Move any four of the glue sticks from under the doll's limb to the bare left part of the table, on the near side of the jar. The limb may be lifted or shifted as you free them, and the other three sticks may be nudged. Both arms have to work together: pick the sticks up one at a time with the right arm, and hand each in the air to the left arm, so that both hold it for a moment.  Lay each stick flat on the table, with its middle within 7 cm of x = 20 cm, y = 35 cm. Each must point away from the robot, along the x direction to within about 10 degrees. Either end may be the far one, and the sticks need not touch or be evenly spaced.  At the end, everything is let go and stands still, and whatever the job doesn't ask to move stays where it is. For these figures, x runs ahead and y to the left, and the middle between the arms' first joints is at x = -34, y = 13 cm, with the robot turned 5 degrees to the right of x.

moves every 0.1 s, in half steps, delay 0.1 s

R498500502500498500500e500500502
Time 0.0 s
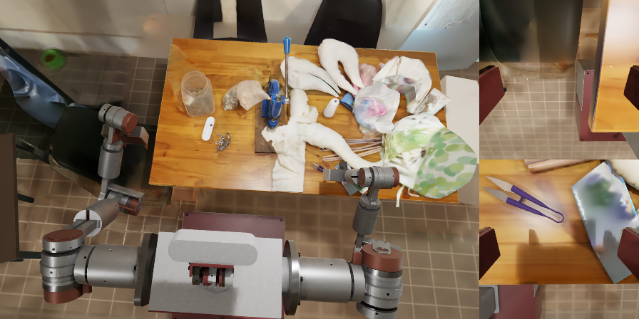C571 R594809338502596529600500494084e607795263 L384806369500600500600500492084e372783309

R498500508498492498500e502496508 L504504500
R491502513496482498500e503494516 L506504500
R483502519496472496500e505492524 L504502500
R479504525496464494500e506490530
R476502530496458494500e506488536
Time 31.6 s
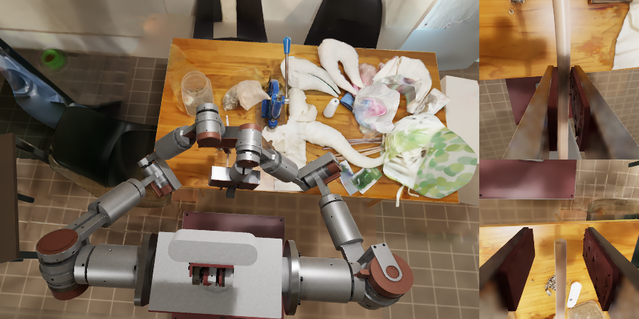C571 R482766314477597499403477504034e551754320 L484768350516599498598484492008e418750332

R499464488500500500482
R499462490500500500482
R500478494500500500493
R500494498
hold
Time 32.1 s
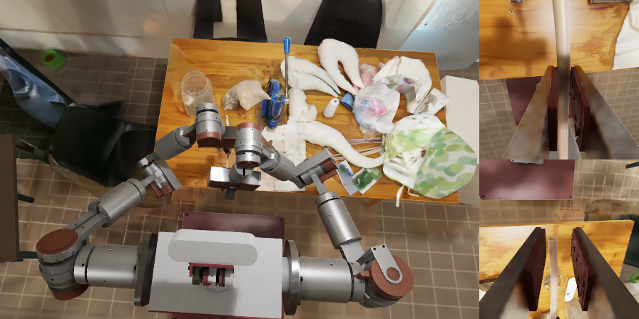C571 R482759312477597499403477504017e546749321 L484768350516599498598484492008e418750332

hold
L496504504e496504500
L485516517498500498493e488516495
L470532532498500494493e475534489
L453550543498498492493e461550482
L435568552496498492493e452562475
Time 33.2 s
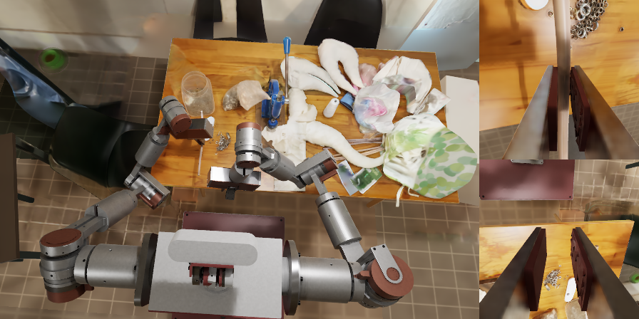C571 R482759312477597499403477504016e546749321 L453796369524597497597476493008e399773320

L361596514500496508493e443554445
L368586506500496508493e449546447
L384572497500498508493e457536453
L413550493500498508493e468526464
L448530495e481514479
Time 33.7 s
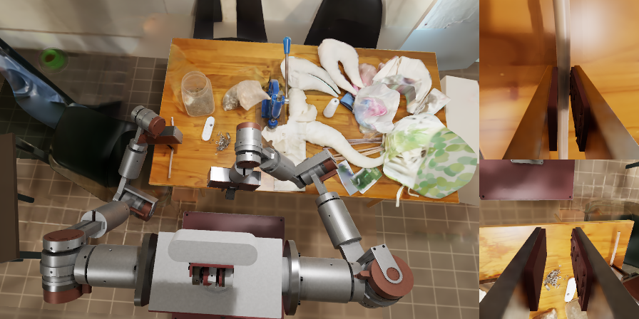C571 R482759312477597499403477504016e546749321 L419818372517598499598483495008e386785308

L480512499e494506492
hold
hold
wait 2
L502506498
L502514498
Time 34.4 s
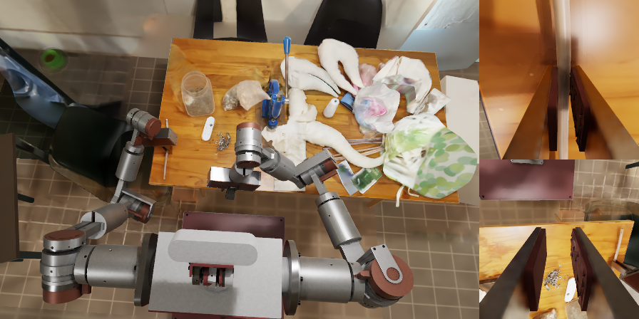C571 R482759312477597499403477504016e546749321 L414821372516599499599484495008e383786305

L500518500
L500518500
L500510498
hold
L500500500500500502514
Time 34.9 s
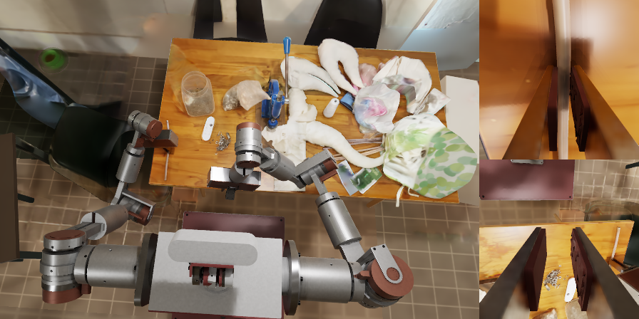C571 R482759312477597499403477504016e546749321 L415824372516599499599484496008e383787304

L500500500500500502510e490498503
Le488500501
hold
hold
hold
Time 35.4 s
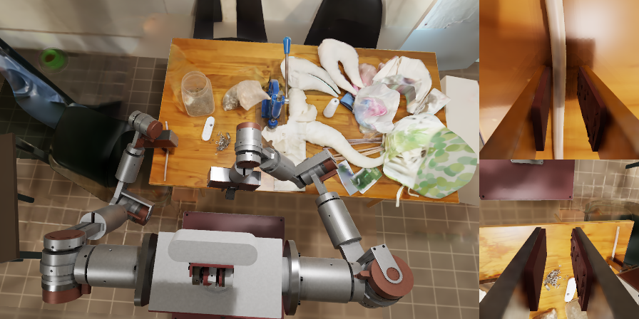C571 R482759312477597499403477504016e546749321 L414824371515599499599485495018e383787304

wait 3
L500480500
L500460500
L526440496506500492500
L554426491507498484500
L559422488507496482500
L560424490509496483500
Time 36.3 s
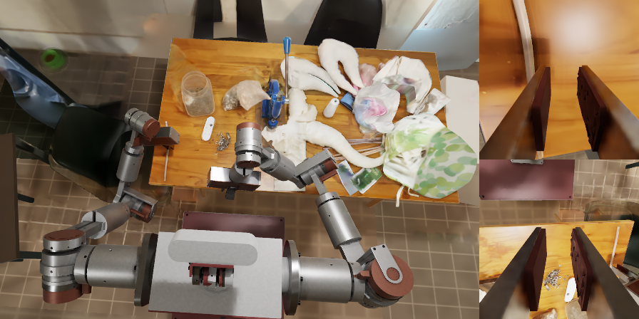C571 R482759312477597499403477504016e546749321 L421810370523597503597478496018e387786306

L560424490509496483500e525490513
L559424488507496484500e517488517
L559424488507498484500
L561422488509498481500
L534456494505498490500
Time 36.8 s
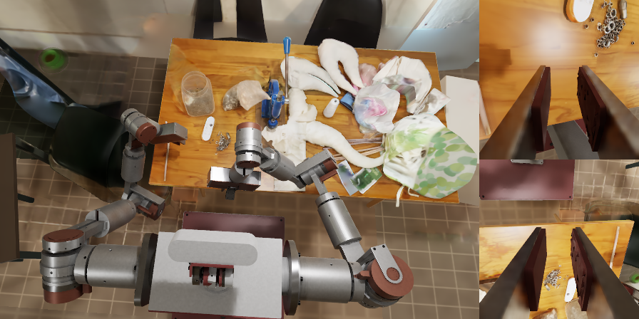C571 R482759312477597499403477504016e546749321 L437790367538592511593462498018e395783309

L508490498e488498507
Le480500505
hold
hold
hold
